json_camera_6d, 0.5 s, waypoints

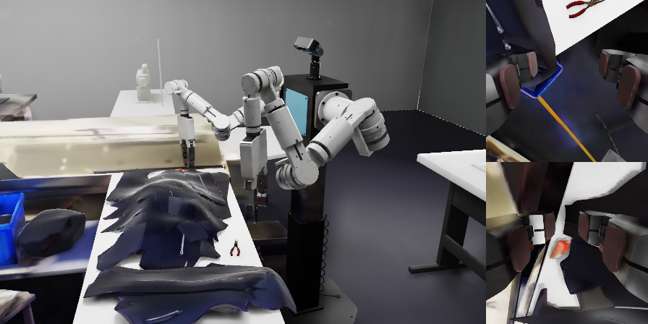R -306 19 2420, 5 97 26, 44 21 -87, 45. L 50 170 1485, 6 92 38, 38 -38 85, 102. Camera 879, 0 -94 -34
{"right": {"position": [-0.306, 0.019, 2.420], "rotation": [0.896, -0.155, 0.416, 0.442, 0.210, -0.872], "gripper": 0.045}, "left": {"position": [0.050, 0.170, 1.485], "rotation": [-0.924, -0.096, 0.370, 0.378, -0.376, 0.846], "gripper": 0.102}}

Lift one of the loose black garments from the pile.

{"right": {"position": [-0.306, 0.043, 2.422], "rotation": [0.888, -0.155, 0.433, 0.457, 0.204, -0.866], "gripper": 0.025}, "left": {"position": [0.050, 0.170, 1.485], "rotation": [-0.924, -0.096, 0.370, 0.378, -0.376, 0.846], "gripper": 0.102}}
